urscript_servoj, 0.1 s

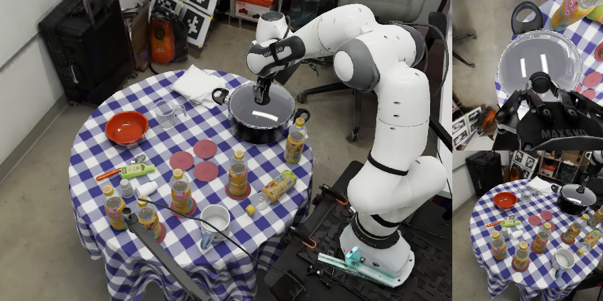R joints -32 24 9 -112 -4 136 -27, 566 -241 163, -1 2 -100, -12 99 2, 46. Camera -29 715 1276, 38 -48 -79, -78 -63 0
servoj([-0.5619, 0.4114, 0.1630, -1.9603, -0.0704, 2.3662, -0.4656])
rq_move(116)

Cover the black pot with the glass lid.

servoj([-0.5439, 0.4343, 0.1538, -1.9332, -0.0919, 2.3750, -0.4354])
rq_move(239)
